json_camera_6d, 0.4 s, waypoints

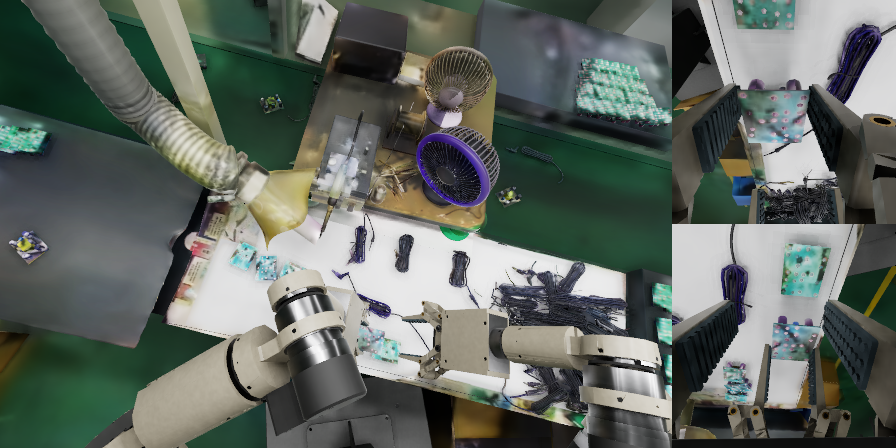R 125 198 580, -46 25 85, -15 92 -35, 53. L 43 203 601, 26 43 86, 24 -89 38, 42. Camera 703, 10 -36 -93
{"right": {"position": [0.125, 0.198, 0.580], "rotation": [0.877, 0.289, 0.384, -0.150, 0.924, -0.352], "gripper": 0.053}, "left": {"position": [0.043, 0.203, 0.601], "rotation": [-0.934, -0.109, 0.339, 0.241, -0.894, 0.377], "gripper": 0.042}}

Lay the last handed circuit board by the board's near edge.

{"right": {"position": [0.110, 0.209, 0.575], "rotation": [0.859, 0.377, 0.347, -0.239, 0.894, -0.380], "gripper": 0.054}, "left": {"position": [0.043, 0.203, 0.601], "rotation": [-0.934, -0.109, 0.339, 0.241, -0.894, 0.377], "gripper": 0.000}}
